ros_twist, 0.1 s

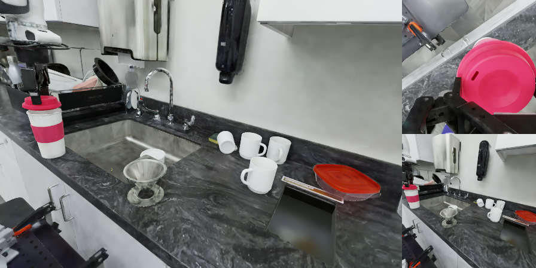R 290 277 193, -3 -1 -100, 58 82 -3, 81. Camera 29 -464 378, 80 47 -38, 53 -84 9

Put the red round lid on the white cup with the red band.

twist: {linear: {x: 0.003, y: 0.000, z: -0.004}, angular: {x: 0.00, y: 0.00, z: 0.00}}
gripper: {position: 0.040}
